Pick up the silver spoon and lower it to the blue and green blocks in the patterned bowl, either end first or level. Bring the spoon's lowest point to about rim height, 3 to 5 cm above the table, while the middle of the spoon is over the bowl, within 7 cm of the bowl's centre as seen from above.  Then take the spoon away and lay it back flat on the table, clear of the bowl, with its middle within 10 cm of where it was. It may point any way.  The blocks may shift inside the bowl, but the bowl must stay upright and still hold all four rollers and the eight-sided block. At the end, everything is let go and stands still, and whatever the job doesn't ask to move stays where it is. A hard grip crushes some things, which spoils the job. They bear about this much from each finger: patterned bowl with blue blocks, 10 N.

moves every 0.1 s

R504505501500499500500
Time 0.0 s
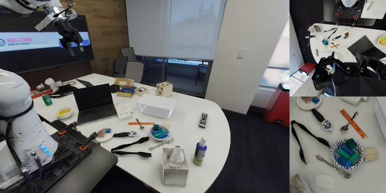C527 R405526426528596493413528541088e354462314

R508511502500498501500
R522531506501493502500
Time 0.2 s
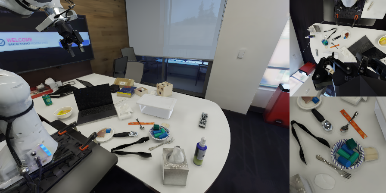C527 R406528427528596494413528540088e354462314

R536548510501489504500
R548565511500486505500
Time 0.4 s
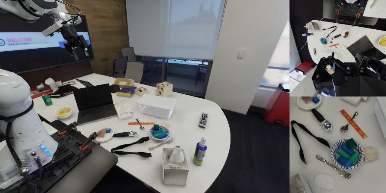C527 R411535428526597496410525536088e356461316

R555573512500484505500
R557577513499484505500
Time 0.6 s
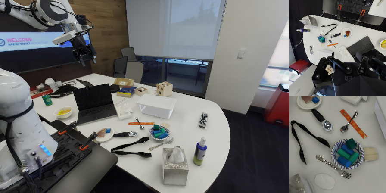C527 R419546430523597499407522529088e360459320

R557577514499483505500
R557576515499483505500
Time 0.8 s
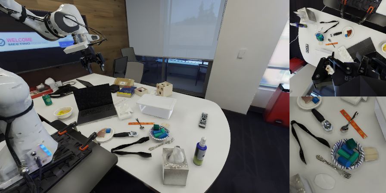C527 R427558432520598501404519521088e365456327

R557576516499483505500
R558577516498482505500
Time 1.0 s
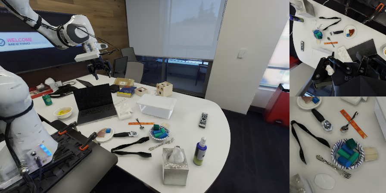C527 R435569433517599502402516513088e372455336

R559577517498482505500
R560577519498482505500
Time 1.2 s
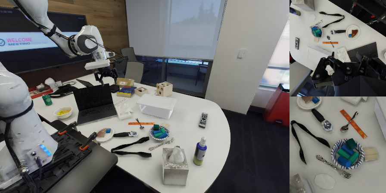C527 R442581434514599503401514504088e380455347

R562577521498483506500
R562578523498483506500
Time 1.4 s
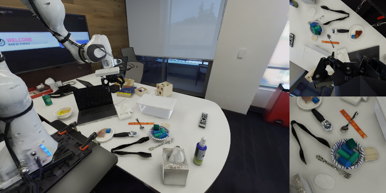C527 R450592436511599503401511495088e388457357

R563579524498483506500
R563580525498483506500
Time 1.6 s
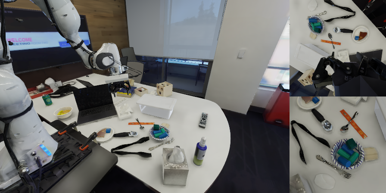C527 R458603438508600502401508487088e397462368

R563581526498483506500
R559581526498484505500
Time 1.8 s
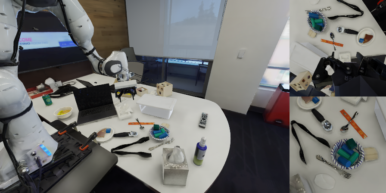C527 R467615439505600500403505478088e406470377

R555582526499485505500
R545580524500488504500
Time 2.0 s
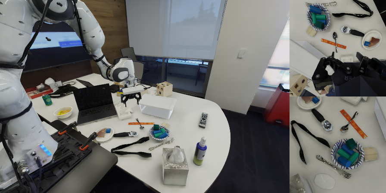C527 R472623441503600499404502472088e413476382

R537578522501491504500
R527565519501494502500
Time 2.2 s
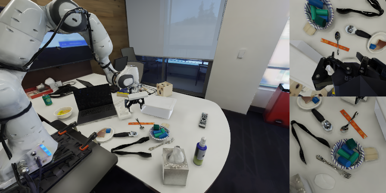C527 R477635442501600498405500467088e421486387

R519554517502496501500
R513535515502497501500
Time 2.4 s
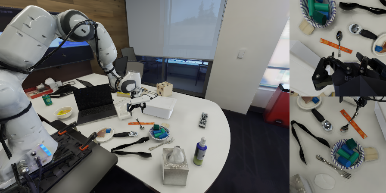C527 R480645443500600497406499466088e425493390

R510519512
R509507510
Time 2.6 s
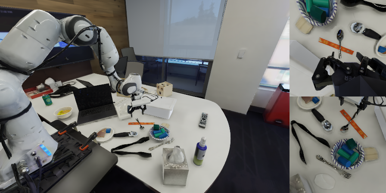C527 R480650444499600497406498465088e427497392

R508500508
R506498506
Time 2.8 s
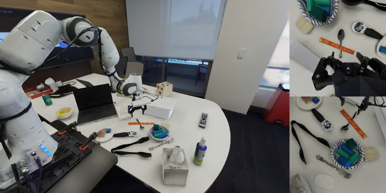C527 R481650445500600498407499465088e427498392

R504498505
R504499505
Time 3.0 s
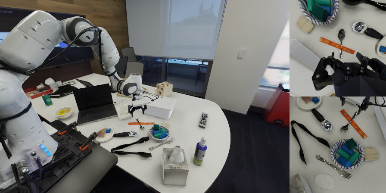C527 R481650446500600498407499464088e427498392

R503499503
R502500502
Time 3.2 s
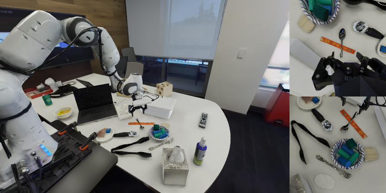C527 R482650446500600499407499464088e428498391

hold
hold
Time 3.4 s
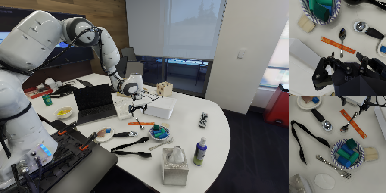C527 R482650446499600499407499464088e428499391

hold
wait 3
R502506497500500500460
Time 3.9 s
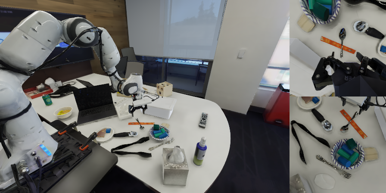C527 R482650446499600499407499464086e428499391

R504512493500500500460
R507523488500499500460
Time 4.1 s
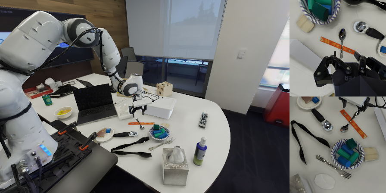C527 R482651445499600499407498463070e429500391

R510531485500499499460
R510536488501499499460
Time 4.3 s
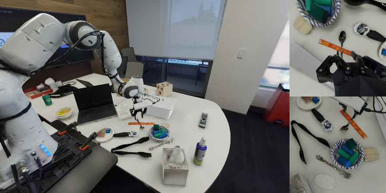C527 R483656443498600498407498463050e431502391

R509538493501499499470
R507534498501499498480
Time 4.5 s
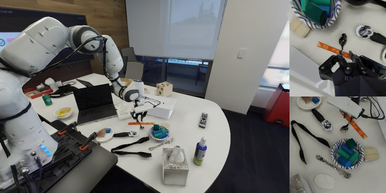C527 R484661441498600498407498463030e432506392

R505529502501499498490
R504521504
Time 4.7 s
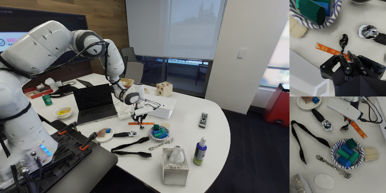C527 R484666440498600499407498463024e434510392

R504515504
R504509504
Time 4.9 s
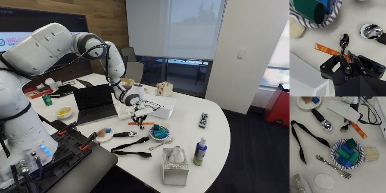C527 R484668441498600499407498463024e434512393

R504505503
R503503502
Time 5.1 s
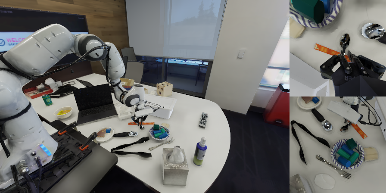C527 R484669441498600499407498463024e434513393

R503501502
R502501501
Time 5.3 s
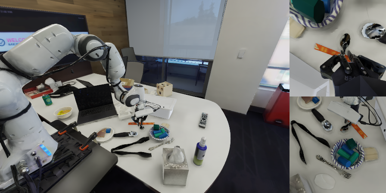C527 R484669441498600499407498463024e434513393

R502501501
R502501501500499499476
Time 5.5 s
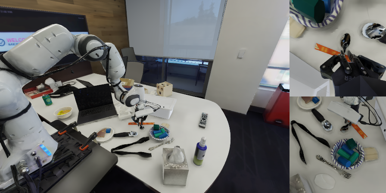C527 R485669441499600499407499463023e434513393

R502501500500499499476
R501501500500499499479
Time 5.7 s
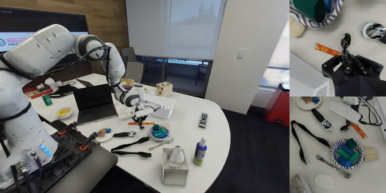C527 R485669441499600499407499463010e434513393

R501500500500500499489
R501500500500500500491
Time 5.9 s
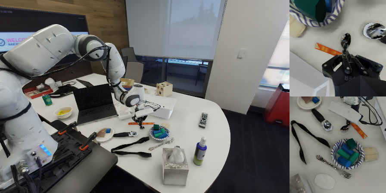C527 R485669442500600499408499462009e434513393

R500500499500500500491
R500500499500501500491
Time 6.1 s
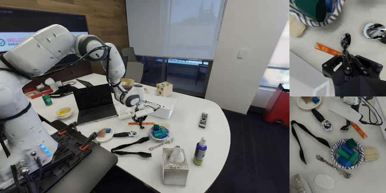C527 R485669442500600499408499462009e434513393

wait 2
R500493499
R499486500
